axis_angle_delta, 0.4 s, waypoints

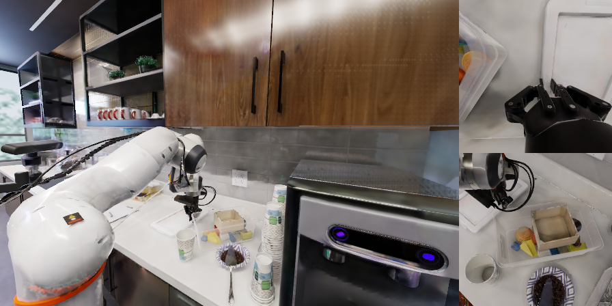R 628 294 22, -1 1 -100, -4 100 1, 21. Camera -71 -410 558, 84 53 -10, 53 -85 2

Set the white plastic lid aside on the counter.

position: 1.2 0.7 0.0; rotation: -0.26 -0.96 -0.13 0.6; gripper: 0.0
